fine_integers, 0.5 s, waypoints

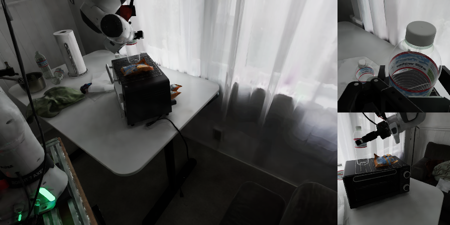R 559 356 331, 50 76 -42, 83 -56 -1, 77. Camera 149 -568 646, 42 66 -62, 81 -58 -7
55864,35568,33062,-20178,-10717,-12856,7697

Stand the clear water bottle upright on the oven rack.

55659,35524,33021,-20236,-10771,-12802,8713
